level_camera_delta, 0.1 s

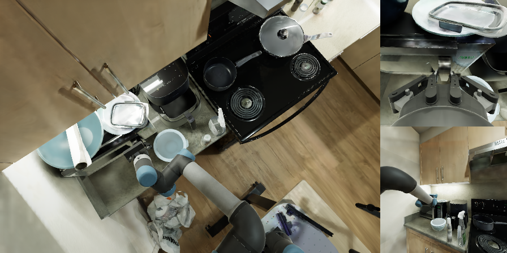R -262 1143 123, -34 79 52, 84 0 55, 28. Camera 1371, 0 98 19, 100 0 0

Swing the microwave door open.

R511499478500503499472
